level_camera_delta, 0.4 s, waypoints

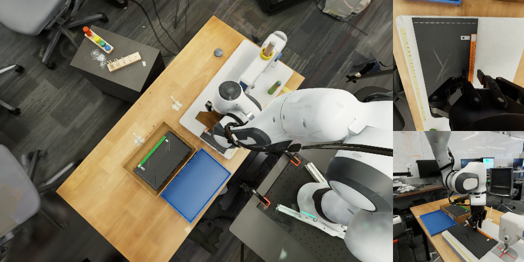R 95 948 248, -2 100 2, -80 -3 60, 36. Camera 1007, 0 98 19, 100 0 0

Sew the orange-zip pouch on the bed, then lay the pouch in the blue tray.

R497506501499499499501
